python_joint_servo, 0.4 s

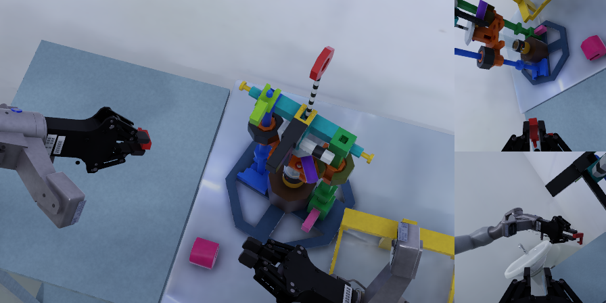R joints 14 44 -46 -99 77 1 48, 347 14 177, 16 95 27, 81 3 -58, 18. L joints -63 78 78 -101 -8 -26 -30, 457 201 148, 40 -73 -55, -62 22 -75, 11. Camera 104 -29 1031, 39 12 -91, 29 -96 0
right.servo_j([0.242, 0.776, -0.807, -1.728, 1.336, 0.022, 0.836])
right.gripper.move(0.018)
left.servo_j([-1.098, 1.366, 1.360, -1.771, -0.141, -0.454, -0.529])
left.gripper.move(0.011)

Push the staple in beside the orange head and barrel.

right.gripper.move(0.017)
left.servo_j([-0.919, 1.462, 1.448, -2.003, -0.116, -0.519, -0.002])
left.gripper.move(0.000)
